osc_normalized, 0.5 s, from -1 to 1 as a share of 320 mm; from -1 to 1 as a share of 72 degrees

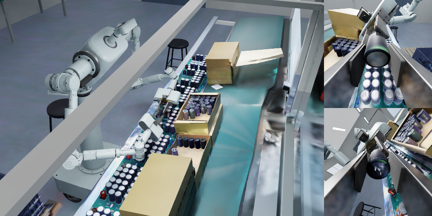R 386 -53 252, -1 100 -1, 66 0 -75, 34. L 379 -10 246, 1 -96 -27, -100 -1 1, 35. Camera 928 -1468 1339, -29 77 -56, 94 35 0

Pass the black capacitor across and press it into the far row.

[-0.003, -0.023, 0.003, -0.022, 0.001, 0.002, -0.24, -0.003, 0.028, -0.005, 0.029, 0.000, -0.003, 0.46]
